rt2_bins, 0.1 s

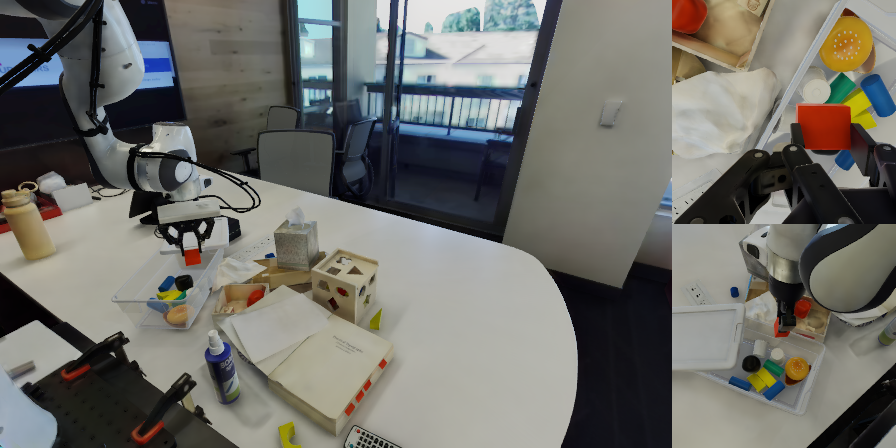R 499 224 193, 0 11 -99, -82 57 6, 39. Camera 8 -525 666, 77 45 -45, 50 -87 -1

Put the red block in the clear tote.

0 123 143 119 129 131 110 255
